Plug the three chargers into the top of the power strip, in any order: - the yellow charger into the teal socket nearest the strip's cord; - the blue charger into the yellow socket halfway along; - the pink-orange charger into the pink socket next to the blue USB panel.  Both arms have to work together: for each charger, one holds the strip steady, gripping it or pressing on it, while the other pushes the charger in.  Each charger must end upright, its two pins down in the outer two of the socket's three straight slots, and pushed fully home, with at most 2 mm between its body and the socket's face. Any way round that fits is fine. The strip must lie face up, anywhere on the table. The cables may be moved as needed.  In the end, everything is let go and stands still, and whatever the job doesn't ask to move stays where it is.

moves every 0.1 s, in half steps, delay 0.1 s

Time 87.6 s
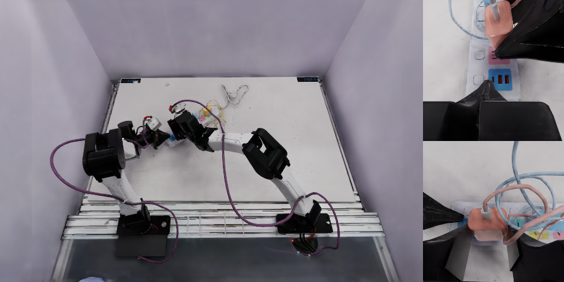C559 R457716400444542571578498563043 L448726394576527559562500421000

R494476507508500508490 L491546484480492504500
R497486503 L491546484480492504500
R503496501 L491546484481492506500
R506504498 L491546484480492504500
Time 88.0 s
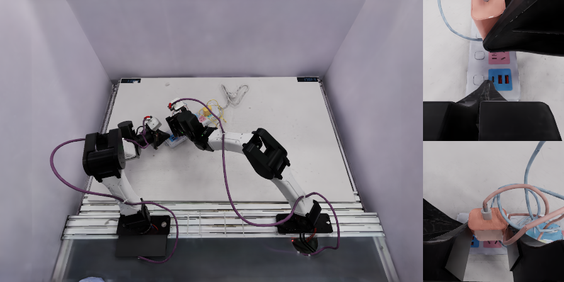C559 R455712402441535573578499563043 L448726394576527559562500421000

R506506498 L491546484480492504500
R506506498 L491546484480492504500
R506506498 L491546484480492504500
R506506498 L491546484480492504500
R506506498 L491546484480492504500
R506506498 L491546484480492504500
R506506498 L491546484480492504500
R506506498 L491546484480492504500
R506506498 L491546484480492504500
R506506498 L491546484480492504500
R506506498 L491546484480492504500
R506506498 L491546484480492504500
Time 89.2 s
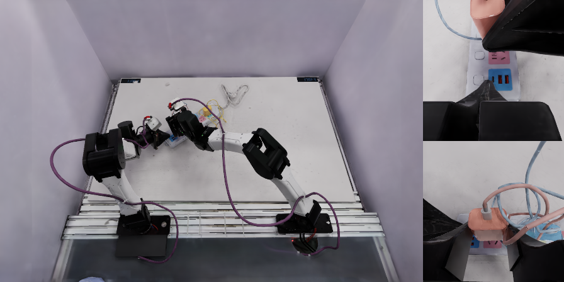C559 R455712402441535573578499563043 L448726394576527559562500421000

R506504498 L491546484480492504500
R504504498 L491546484480492504500
R504502498 L491546484481492506500
L491546484480492504500
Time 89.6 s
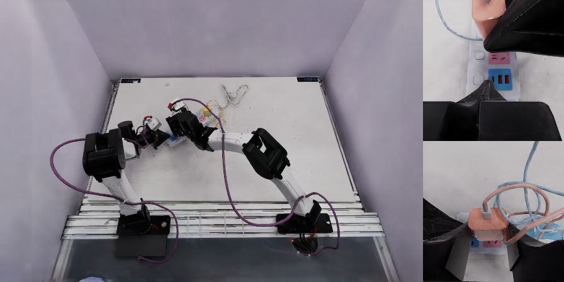C559 R455712402442536573578499563043 L448726394576527559562500421000

L491546484480492504500
L491546484481492506500
L491546484480492504500
L491546484480492504500
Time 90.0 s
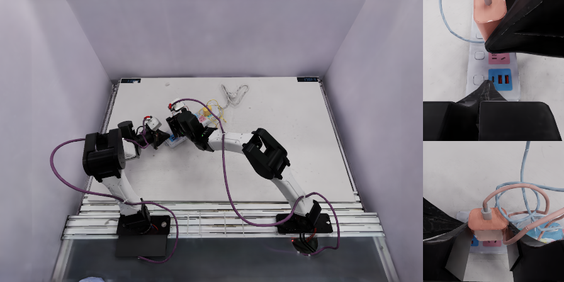C559 R455713401442536573578499563043 L448726394576527559562500421000

L491546484480492504500
L491546484480492504500
L491546484480492504500
R500496500 L491546484480492504500
R501496502 L491546484480492504500
R502506504498506510490 L491546484480492504500
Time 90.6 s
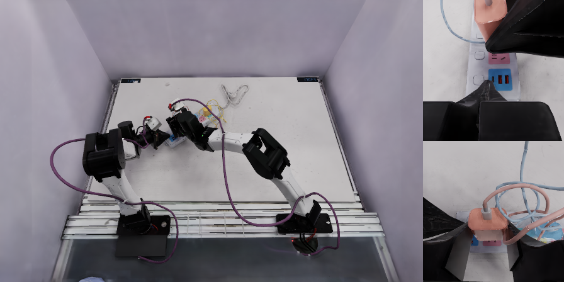C559 R455713401442536573578498563043 L448726394576527559562500421000

R505518507496510517490 L491546484480492504500
R502526510498510516490 L491546484480492504500
R500528515499508513490 L491546484480492504500
R498522516501506508490 L491546484481492506500
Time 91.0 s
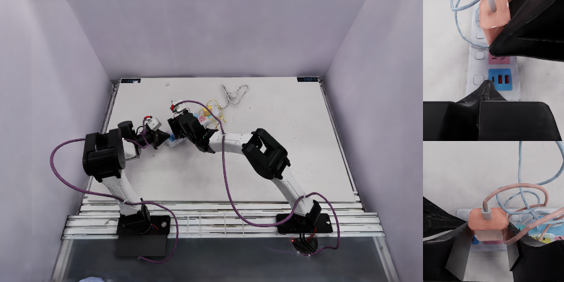C559 R456715401442536573579502561043 L448726394576527559562500421000

R498534516500504504490 L491546484481492506500
R499544513 L491546484480492504500
R501546513 L491546484480492504500
R500550511 L491546484480492504500
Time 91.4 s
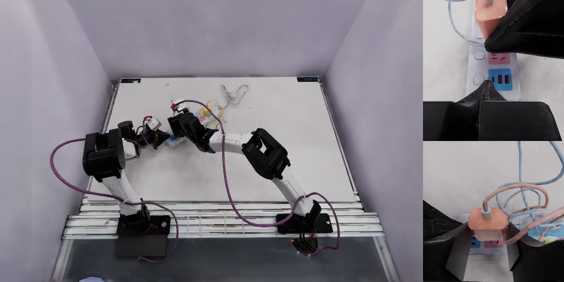C559 R456713401442533574580504560043 L448726394576527559562500421000

R500556511 L491546484480492504500
R501562508 L491546484481492506500
R503570507 L491546484481492506500
R503570507496502495490 L491546484480492504500
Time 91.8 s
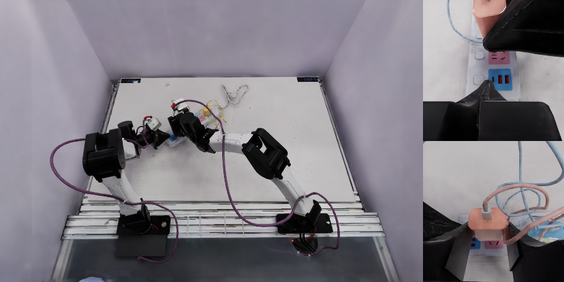C559 R456713402441532575580505560043 L448726394576527559562500421000

R503570507496502495490 L491546484480492504500
R503568507496502495490 L491546484480492504500
R503568507496502495490 L491546484480492504500
R503568507496502495490 L491546484481492506500
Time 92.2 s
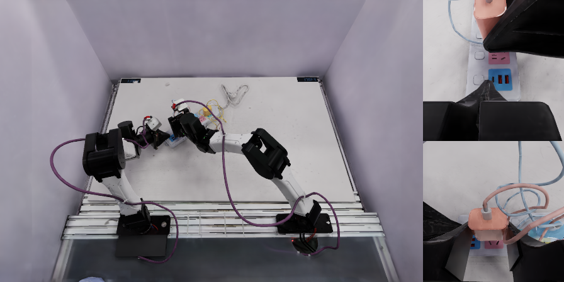C559 R456713402441531575580505560043 L448726394576527559562500421000

R503568507496502495490 L491546484481492506500
R504566505493502494490 L491546484480492504500
R505554502493502494490 L491546484480492504500
R506542498492502492490 L491546484480492504500
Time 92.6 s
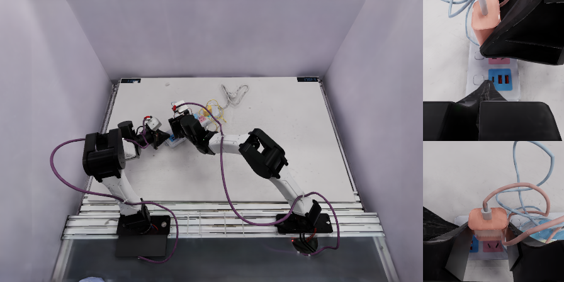C559 R455717403441530575580505560043 L448726394576527559562500421000

R507532497492502492490 L491546484480492504500
R507524497493502494490 L491546484480492504500
R506518498495500493490 L491546484480492504500
R506510498 L491546484481492506500
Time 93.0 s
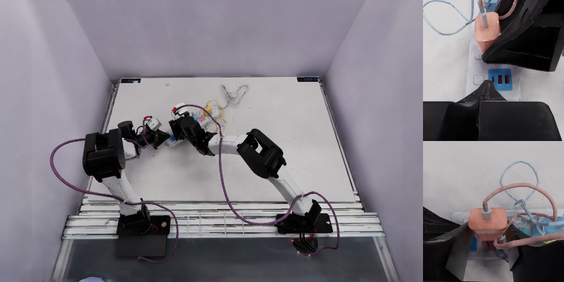C559 R455720403442532575580505560043 L448726394576527559562500421000

R504506498 L491546484480492504500
R504504500 L491546484480492504500
R504504500 L491546484481492506500
R504504498 L491546484480492504500
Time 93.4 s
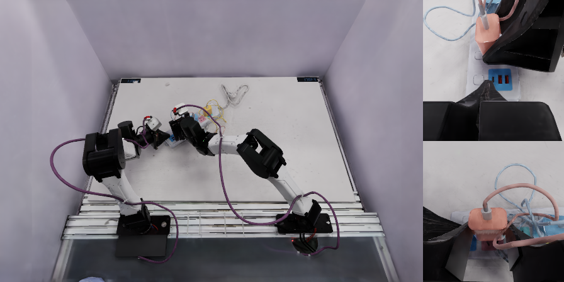C559 R455721403442532575580506560043 L448726394576527559562500421000

R504504500 L491546484480492504500
R504504500 L491546484480492504500
R504504500 L491546484480492504500
R504504500 L491546484480492504500
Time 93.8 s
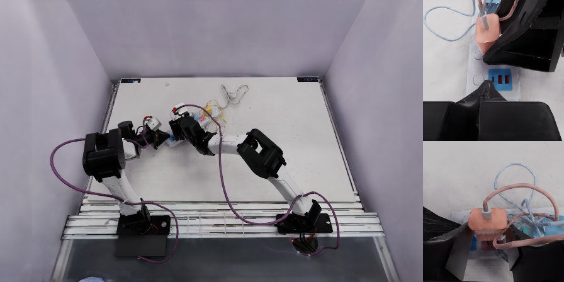C559 R455721403442533575580505560043 L448726394576527559562500421000

R504504498 L491546484480492504500
R507504501 L491546484480492504500
R510504502 L491546484480492504500
R512504503 L491546484480492504500
R513504505 L491546484480492504500
R516504506 L491546484480492504500
R518504507 L491546484480492504500
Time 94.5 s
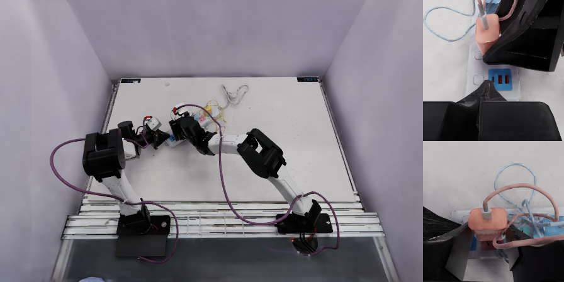C559 R455721403442533574580506560043 L448726394576527559562500421000

R516504506 L491546484481492506500
R511504504 L491546484481492506500
R508504503502502499490 L491546484480492504500
R505506502503504501490 L491546484480492504500
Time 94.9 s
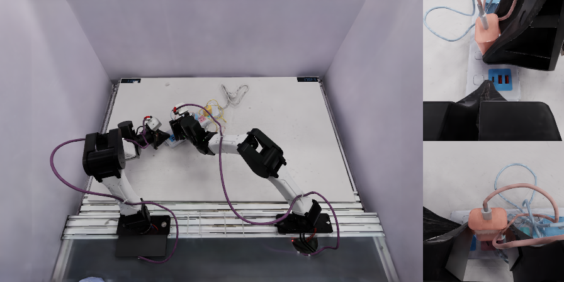C559 R455721403441533574579506560043 L448726394576527559562500421000

R507508501506504504490 L491546484480492504500
R506512499509504505490 L491546484480492504500
R506512499509504505490 L491546484481492506500
R507512501508504503490 L491546484480492504500
R504512500507504501490 L491546484480492504500
R504512500506504499490 L491546484480492504500
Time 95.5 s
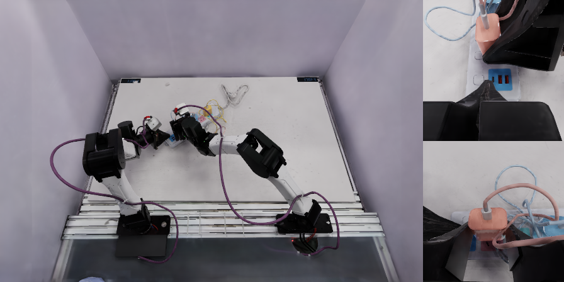C559 R455721403441531574579507560043 L448726394576527559562500421000

R504512500504502500490 L491546484480492504500
R504512500504502500490 L491546484481492506500
R504512500 L491546484481492506500
R504512500 L491546484480492504500
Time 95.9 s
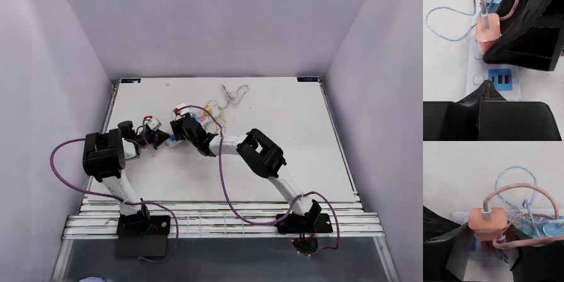C559 R456721403440530575579507561043 L448726394576527559562500421000

R504512500 L491546484480492504500
R504512500 L491546484480492504500
R504512500 L491546484480492504500
R504512500 L491546484480492504500
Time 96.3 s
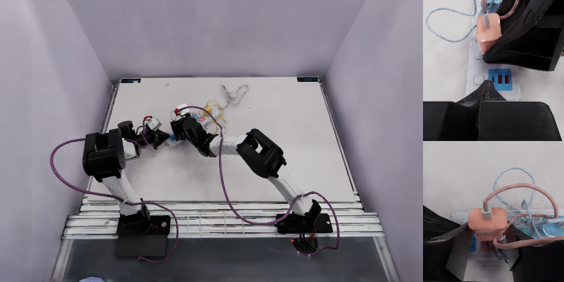C559 R456721403440528575579507561043 L448726394576527559562500421000

R504512500 L491546484480492504500
R502512499 L491546484480492504500
R504508500495500493490 L491546484480492504500
R507504501491500489490 L491546484480492504500
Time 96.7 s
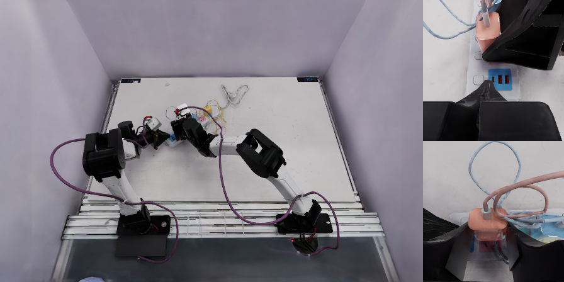C559 R456721403441528576580506560043 L448726394576527559562500421000

R510502502491500489490 L491546484480492504500
R512500503492500491490 L491546484480492504500
R516500506492500492490 L491546484481492506500
R517500508492500492490 L491546484480492504500
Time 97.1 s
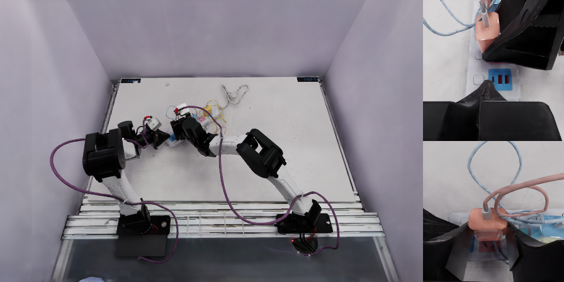C559 R456721403441529576580506560043 L448726394576527559562500421000

R513500505492500492490 L491546484480492504500
R509500505492500492490 L491546484480492504500
R505500502495500493490 L491546484480492504500
R503500501496500495490 L491546484480492504500
R502504499499500498490 L491546484480492504500
R502508499503500501490 L491546484480492504500
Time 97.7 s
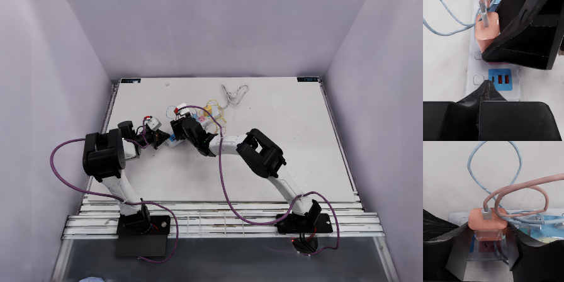C559 R456721403442529576580506560043 L448726394576527559562500421000

R504510498 L491546484480492504500
R504510498 L491546484480492504500
R502510499 L491546484481492506500
R502512499 L491546484480492504500
